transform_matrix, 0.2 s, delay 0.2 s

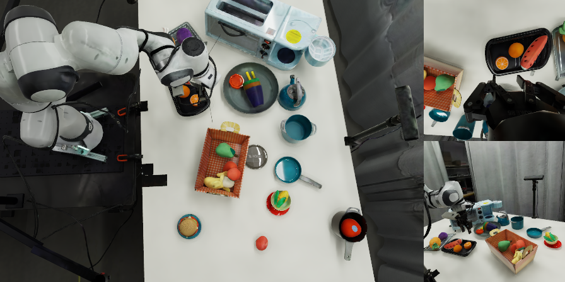R 493 145 128, 2 0 -100, -14 99 0, 63. Camera 518 -342 1285, 1 23 -97, 100 -4 0
matrix: -0.990 -0.140 0.021 0.493 -0.140 0.990 0.001 0.145 -0.021 -0.002 -1.000 0.128; gripper: 0.063

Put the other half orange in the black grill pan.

matrix: -0.988 -0.157 0.001 0.497 -0.157 0.988 0.004 0.146 -0.002 0.004 -1.000 0.153
